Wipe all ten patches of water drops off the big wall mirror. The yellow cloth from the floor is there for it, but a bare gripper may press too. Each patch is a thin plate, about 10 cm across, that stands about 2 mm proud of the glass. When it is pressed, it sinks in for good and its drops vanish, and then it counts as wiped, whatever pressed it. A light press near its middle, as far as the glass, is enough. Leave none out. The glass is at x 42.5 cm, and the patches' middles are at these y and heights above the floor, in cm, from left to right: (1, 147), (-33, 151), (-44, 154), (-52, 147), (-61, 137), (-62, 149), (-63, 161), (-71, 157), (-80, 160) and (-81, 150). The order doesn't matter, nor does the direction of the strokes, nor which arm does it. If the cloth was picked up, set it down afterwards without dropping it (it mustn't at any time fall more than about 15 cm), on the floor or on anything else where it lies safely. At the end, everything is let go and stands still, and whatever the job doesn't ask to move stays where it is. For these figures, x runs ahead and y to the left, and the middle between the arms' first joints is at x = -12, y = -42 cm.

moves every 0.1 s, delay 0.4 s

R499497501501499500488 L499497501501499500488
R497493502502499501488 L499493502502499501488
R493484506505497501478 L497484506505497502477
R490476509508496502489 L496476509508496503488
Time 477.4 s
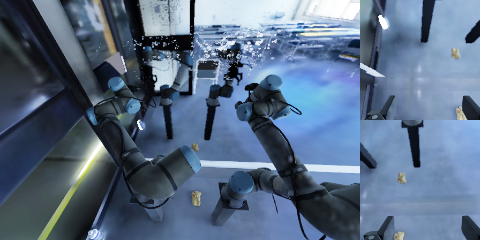C542 R606638423504587550600500491087 L427643438506588546600497493087

R485465513512494502478 L494465513512493504477
R482458515514493503488 L493458514514492504488
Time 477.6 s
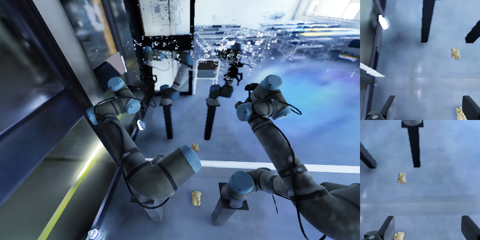C542 R606638424504586550600500492075 L427642438506588547600497494076

R476446520517490504478 L490447518517489505477
R474440522519489505488 L489441520520488506488
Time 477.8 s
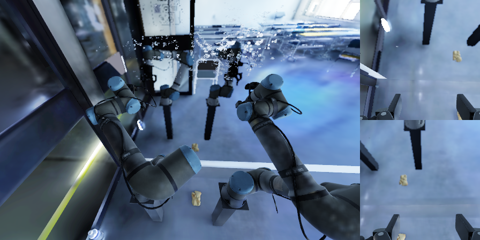C542 R605635425503585553600501493070 L426640439504587550600498495070

R471433526521488505478 L488433525522486507477
R470431528522488505488 L488431526523486508487
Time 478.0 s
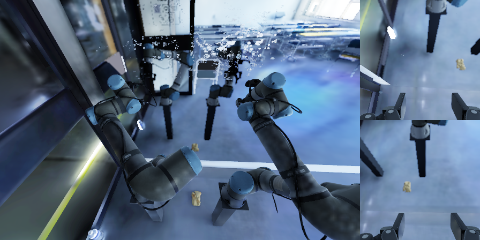C542 R602629427499581559600503497058 L425634441500583556600501499058

R470429531523487505478 L488429530523486508477
R470429533523487506488 L487430531523486508488
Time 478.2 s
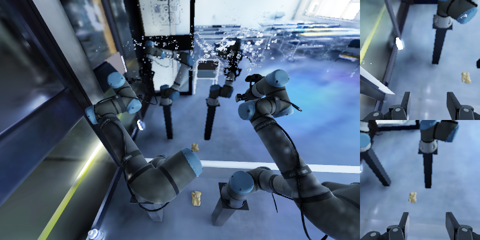C542 R597617432492571569600506506041 L423621446491574567600504509041

R471429534523488506478 L487429533523486507477
R470429534523488506489 L487429533523486507487
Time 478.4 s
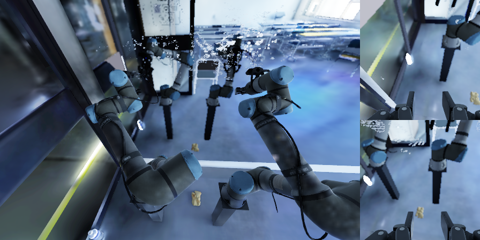C542 R591604437484561578599508514029 L420609450482563576598507518029

R471432532522488505484 L488432531523487507483
R472434530521488505494 L489435529522487507493
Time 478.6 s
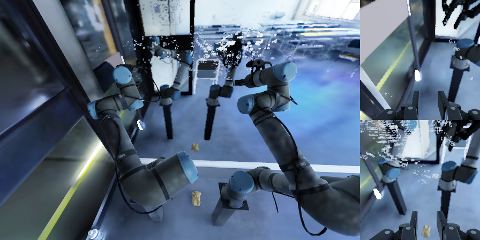C542 R587595441478552583597508521023 L419600454474553581596508526024

R476442526519490504494 L490443525519489506494
R479449523517491504500 L492449523516490505500
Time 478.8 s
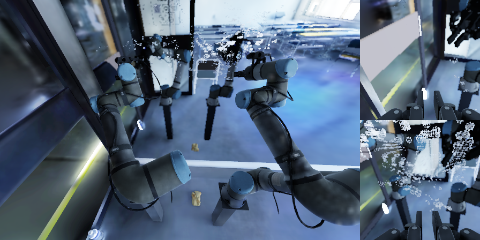C542 R581579449468535588595508531006 L416583461462536585592508538006

R484461520513493503500 L493461519513492504500
R486467518510494502500 L495468517511493504500
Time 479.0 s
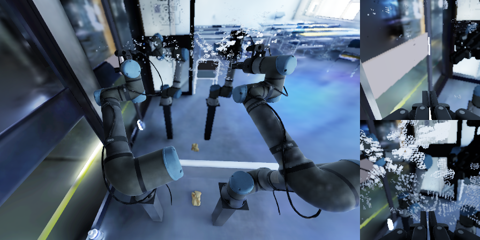C542 R576567454460522589592506540000 L414571467454522586589506546000

R491479513507496501500 L497480513507496502500
R494485511505498501500 L498486511504498502500
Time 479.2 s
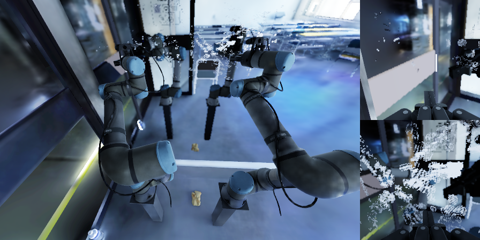C542 R572559458456513589590504544000 L412564470449514585586504551000

R498494507 L499494507
R499496505 L500497505
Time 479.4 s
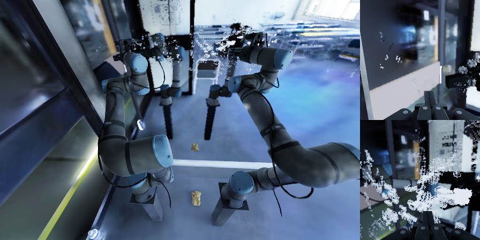C542 R569551462451504587587501549000 L411556474444504583583501556000

R500499502 L501499503
hold
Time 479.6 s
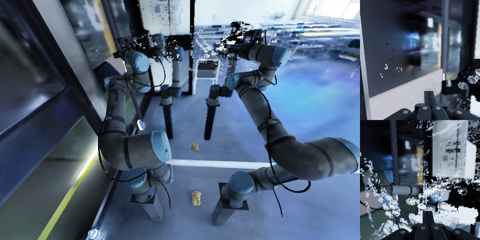C542 R568548464449501586586500551000 L411553476442501582582500558000

hold
hold
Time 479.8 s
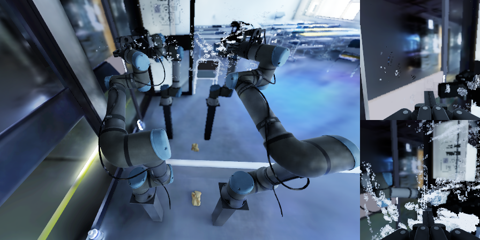C542 R568547465449500586586500551000 L411552477442500582582500558000

R501500502 L500500501
R501500503 L500500503
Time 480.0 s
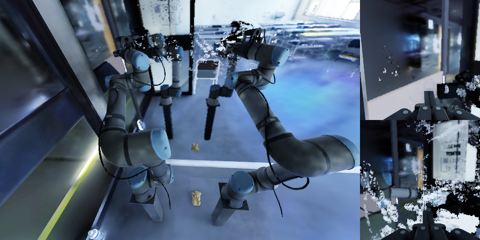C542 R568547465449500586586500551000 L411552477442500582582500558000

R500500502 L500500502
hold
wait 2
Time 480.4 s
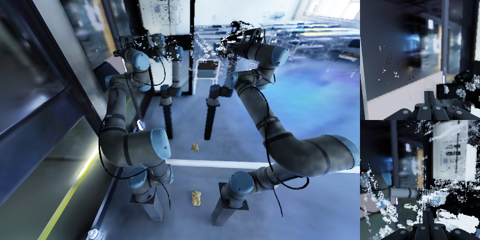C542 R568547465450500586586500550000 L411552477442500582582500558000

hold
L500500502
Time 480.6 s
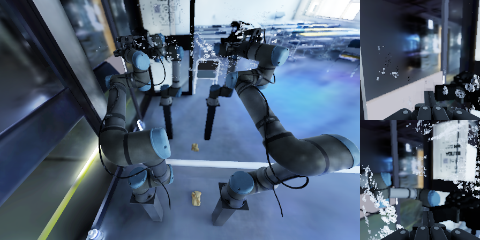C542 R568547466449500586586500551000 L411552478442500582582500558000

R500500501 L500500503
L500500504
L500500503
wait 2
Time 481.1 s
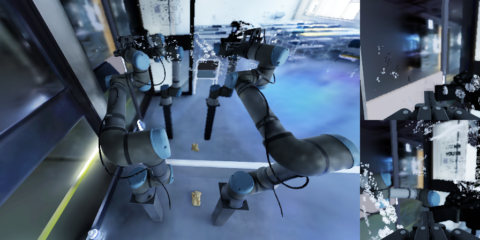C542 R568547466449500586586500551000 L411552478442500582582500558000

hold
hold
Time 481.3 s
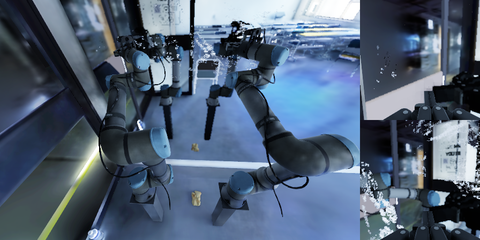C542 R568547466449500586586500551000 L411552479442500582582500558000

hold
hold
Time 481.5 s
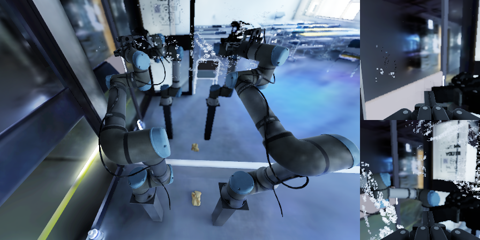C542 R568547466449500586586500551000 L411552479442500582582500558000

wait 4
R500499496 L505500496500502500500
R500497492 L510499491500504500500
R500492490 L524498487500509500500
R501489493 L533496487500513500500
R501482497 L551494488500520500500
R502477498 L562493489500524500500
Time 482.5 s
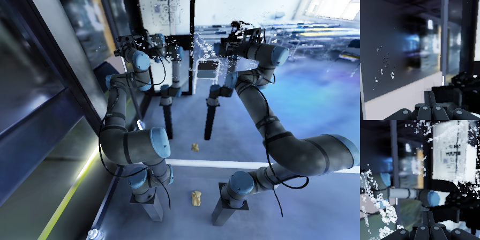C542 R568546465450500586586500550000 L412552478444500583583500556000

R502473500 L575491491500529500500
R502472500 L581491493500532500500
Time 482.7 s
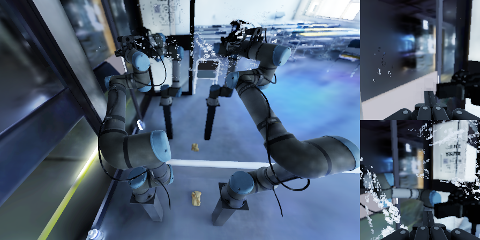C542 R568545463450500586586500550000 L416552476448500585585500552000

R502471500 L585490494500533500500
R502471499 L584491493500533500500
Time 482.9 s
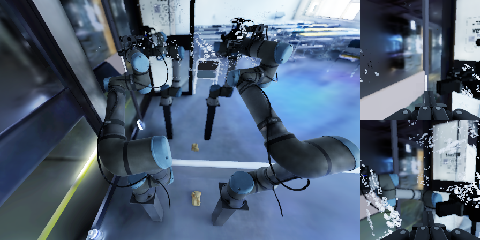C542 R568541463450500586586500550000 L428550474463500593593500537000

R503471500 L584491494500533500500
R502471500 L583490493500533500500
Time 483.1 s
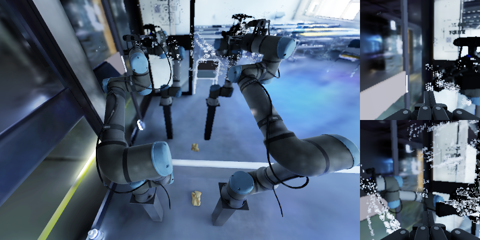C542 R568536463450500586586500550000 L443548473482500598598500518000

R502474500 L575491497500529500500
R502477499 L567492501499526500500
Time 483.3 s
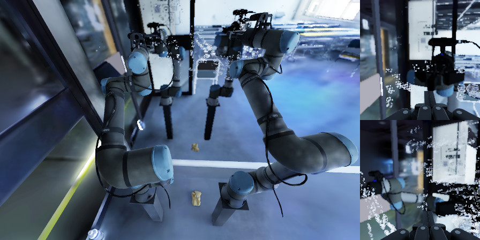C542 R569532463450500586586500550000 L454547472498500600600500502000

R502483502 L552495504500520500500
R502486505 L542496505500516500500
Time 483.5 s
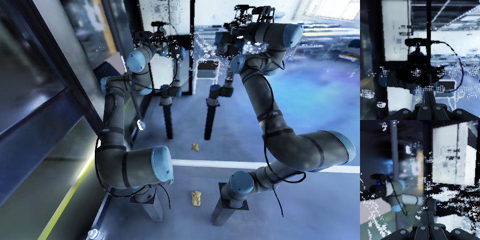C542 R569525463450500586586500550000 L473545470524500597597500476000

R501492507 L524498506500509500500
R501495507 L514498507500505500500
